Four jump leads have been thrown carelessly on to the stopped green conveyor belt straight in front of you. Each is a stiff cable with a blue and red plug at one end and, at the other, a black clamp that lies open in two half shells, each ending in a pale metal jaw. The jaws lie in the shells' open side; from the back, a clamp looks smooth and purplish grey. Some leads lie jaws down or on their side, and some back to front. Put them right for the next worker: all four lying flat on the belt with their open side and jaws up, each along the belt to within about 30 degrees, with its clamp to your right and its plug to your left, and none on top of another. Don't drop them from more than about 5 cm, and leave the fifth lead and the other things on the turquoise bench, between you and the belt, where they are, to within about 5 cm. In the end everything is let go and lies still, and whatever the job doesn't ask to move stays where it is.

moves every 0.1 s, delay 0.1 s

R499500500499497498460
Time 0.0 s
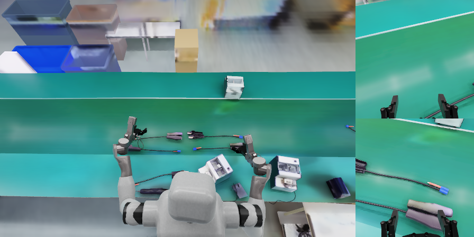C557 R594804393480561576597500525070e593789268 L427796425524555580595502470071e424788297

R497501500498494496460
R494502501496489491468
R492503501494485487487
R491502501493480484500
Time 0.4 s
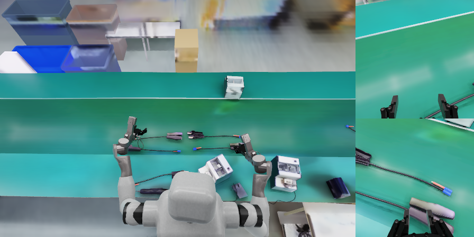C557 R592805393477567571593493537029e600786271 L427796425524555580595502470071e424788297

R490503501491477482500
R491503502491477480500
R491501503492476480500
R490501503492476481500
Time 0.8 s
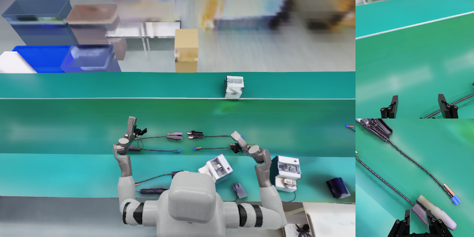C557 R587807392475581553572480566027e617773281 L427796425524555580595502470071e424788297

R492501504492477481500
R491500504492477481500
R491499505492476481500e506466543
R490498506493477482500e501468542
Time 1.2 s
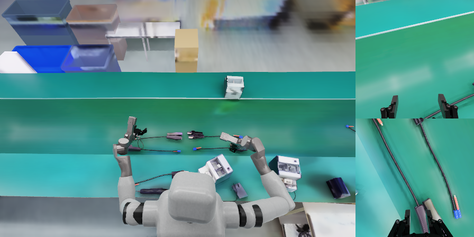C557 R582809392483593532538476589027e624760297 L427796425524555580595502470071e424788297

R493497506493478482500
R492497505494482485500
R494497505496486488500
R497497504498491493500
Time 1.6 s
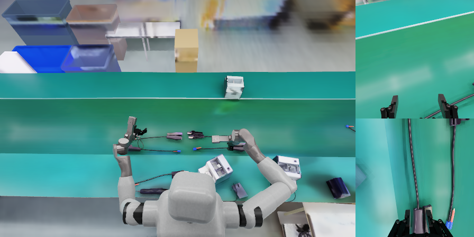C557 R579810393497598519506481598027e624747312 L427796425524555580595502470071e424788297

R498497503499495496500
R500498501
hold
hold
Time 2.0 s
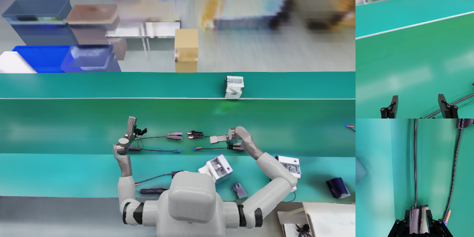C557 R578809394501598517499483598027e623742316 L427796425524555580595502470071e424788297

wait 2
R500507501
R501513502
R501524502
R501532502e497500503
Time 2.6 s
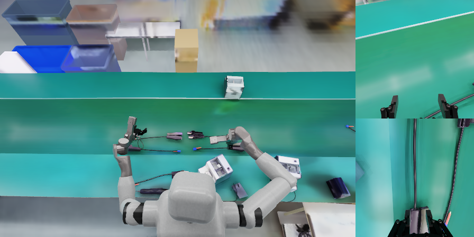C557 R578812395501598518499482598027e623743316 L427796425524555580595502470071e424788297

R501535502e497500505
R503531504
R501522503
R499516500
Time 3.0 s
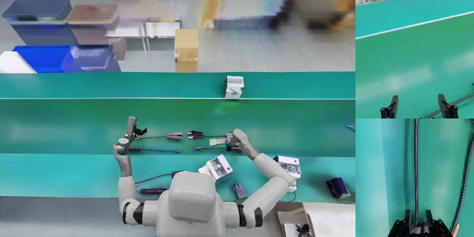C557 R579824396501598518499482598027e621744318 L427796425524555580595502470071e424788297

R499506500500500500473
R499501499500500500473e501492502
R500499499500500500486e502492502
R501499500500500500495
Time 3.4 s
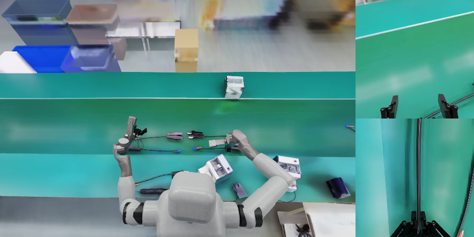C557 R579827396501599517498483599006e621744318 L427796425524555580595502470071e424788297

R501499501500501500495
R501500501500500500495
hold
hold
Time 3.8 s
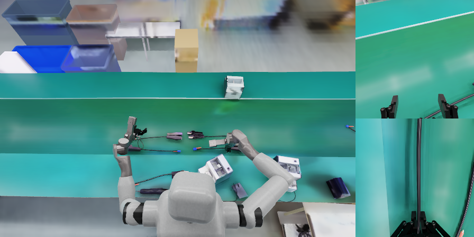C557 R579827396501599517499483599006e621744319 L427796425524555580595502470071e424788297

hold
R500495500 L503498498503502501463
R499491500 L507495497505503503463
R494480499498502503495 L513492493510506506476
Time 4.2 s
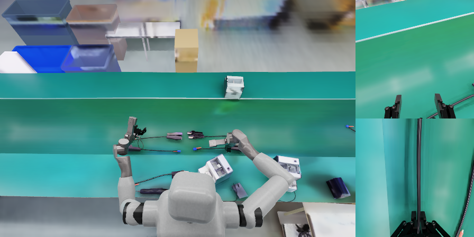C557 R579826396501599517498483599006e621743319 L428795425525553581595504469050e424788295

R490471497496503506495 L519488490515509509494
R482460498494504510495 L524488485518512510500
R477454496491504514495e500478508 L527485484521513512500
R472449496490505516495e499476510 L528485483522513513500
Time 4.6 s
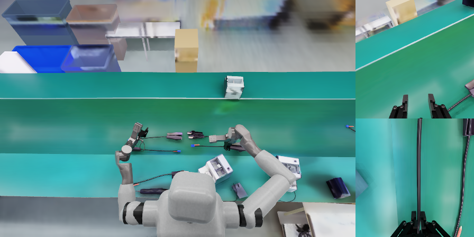C557 R572814393489599507504493600006e621739320 L437788421531535588587526459035e425790285

R474448496489506515495 L529486483522514512500
R471449495488506516495 L529486483521514512500
R471449496489506517495 L528486484521513513500
R473448496489506516495 L529486484522514513500
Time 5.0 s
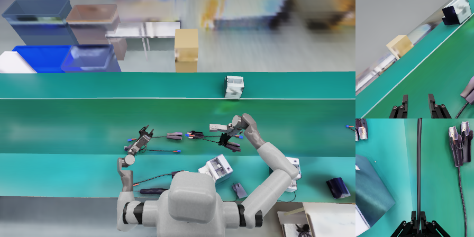C557 R559793390464593492512513598006e620728324 L449779414545511588571555457035e423790276

R473449495488506515495e493460506 L529486484522514513500
R473450495488506515495 L527486485521514513500
R473451495489506516495 L528485485521514512500
R471456493488506517495 L527482487522514512500
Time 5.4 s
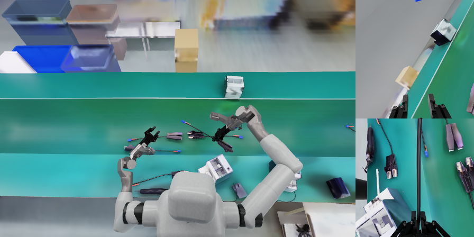C557 R546772386440577480514535593006e618715326 L461772407563492577550580467035e421789275

R469460492486506517495e495489503 L528481487523514513500
R467469491485506518495 L528480487523513513500
R465476490485507520495 L528480487523514512500
R463487489483507521495 L528479487523514511500
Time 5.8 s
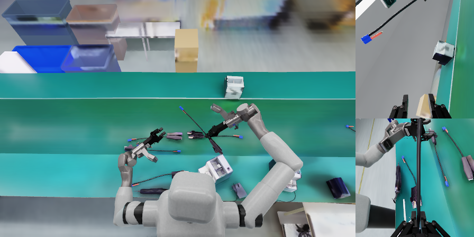C557 R532755383419553474509556583006e617713327 L473765400580482558528595490035e420788283

R463494487483507522495 L528479487523514511500
R462500486482507522495 L529478487523514512500e498493532
R462502486482506523495 L527475488523513511500e476480531
R465504487484506520495e498540498 L528478485523514513500
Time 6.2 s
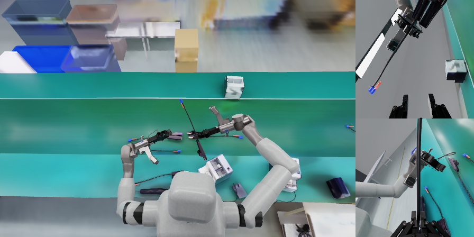C557 R516751380404516476496574567006e617724327 L485757394592481534513597519035e421786295

R468505487485505517495e496539497 L529482484523515514500
R477502490489503514495 L526480487521514511500e481473533
R484503493493502509495 L523482489519512510500e480469531
R492500497497501505495 L517489491514509509500
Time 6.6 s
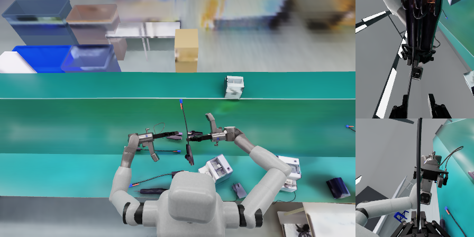C557 R505752376402491482482582554006e616736326 L496749387599490510504588548035e413777308

R496500497 L513492494509506506500
R499499499 L506496498504503503500
L502498499e492491503
Le492493500
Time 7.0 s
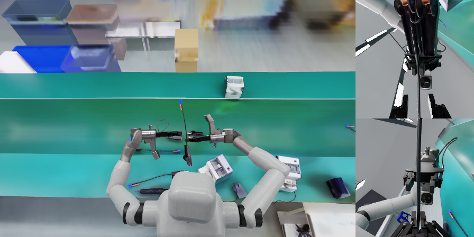C557 R504752376402488482480583553006e616738326 L500746385600496501503582557035e410771314

L500502501
hold
hold
hold
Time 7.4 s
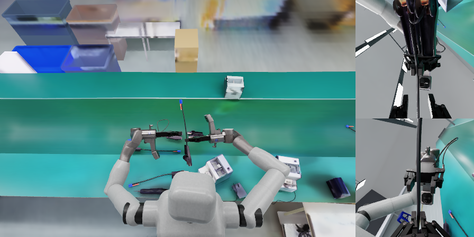C557 R503752376402487482480583553006e616738326 L500747385600497501502582557035e408769314

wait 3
L504500500
L509500500
L517499500
L523498499e497492507
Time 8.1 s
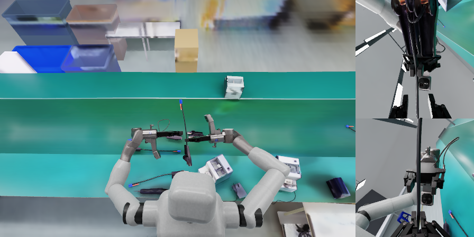C557 R503752376402487482480583553006e616738326 L502747385600497502502582557035e409769315

L520498499e492487506
L513504499
L505502499501500501465
L500500499501500500465
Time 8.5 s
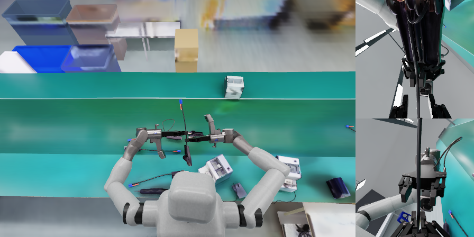C557 R503752376402487482480583553006e616738326 L509746385600496502502582557028e408767317

L500500499500500500479e492492500
L500500500500500500495e492492501
L500501499500500501495
L500500499500500500495
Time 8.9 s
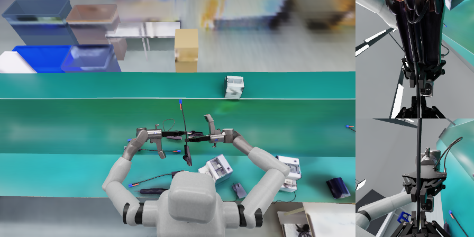C557 R503752376402487482479582553006e616738326 L509746385600496502502582557006e407765317

hold
hold
R501501500500500499520 L499501500
R503501501500500499520 L498501499
R510502503500500499540 L493504501498498501495
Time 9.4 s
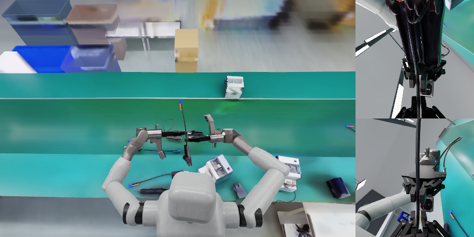C557 R503752376402487482480583552015e616738326 L509746385600496502502582558006e406765316

R517504505501500499540 L490507502496496502495e485491492
R522511510504499495536 L486515505492491503495e479490483
R523516514507497491519 L484523507488487506495
R517521520512496486508 L485531507484484507495
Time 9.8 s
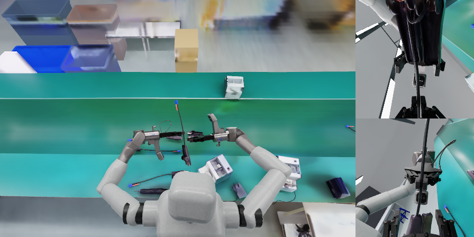C557 R511755378402493480483581555065e616736326 L504750387599500512494587550006e401763312

R511525522515494482500e484491516 L486533508482481507495
R507527524517493479500e478489520 L486536508481481507495
R505526527518493479500 L486535507481481508495
R505527526518492479500 L486534508481480508495
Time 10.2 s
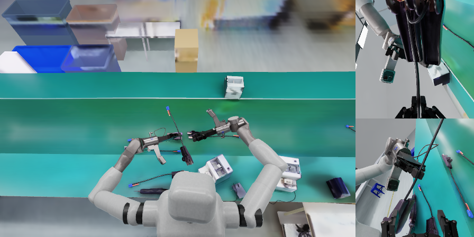C557 R516768387407525473499570571069e610732333 L498764392591517537474594521006e394761302

R505528526519492478500 L487533507481481507495
R505529526519493478500 L488534507481481507495
R505528526519492478500 L488534507481481507495
R506530526518492478500 L489533507481481507495
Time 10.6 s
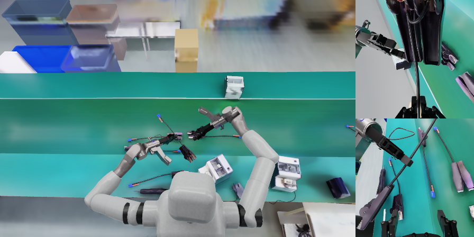C557 R519781397424560475509548587069e599725340 L491778397574540554462591484006e392760298

R505529525518492478500 L490533507481481507495
R505529525519492478500 L491530508482481506495
R505528525519492478500 L491529509482481506495
R506529524518492478500 L490530510482481507495
